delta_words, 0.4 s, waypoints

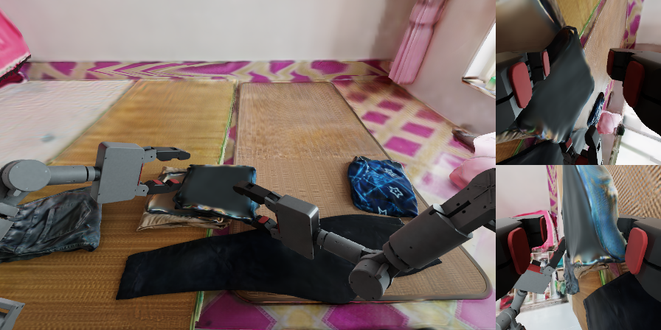R -16 630 572, -71 25 65, 18 97 -16, 106. L -257 577 684, 58 50 65, 34 -87 36, 106. Base. Head 0 39. Camera 705, 0 63 78, 100 0 0

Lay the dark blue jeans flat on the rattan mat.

R left 1 down 1 near 2 tipaway 0 close 79 L right 4 down 1 tipaway 0 B500500500
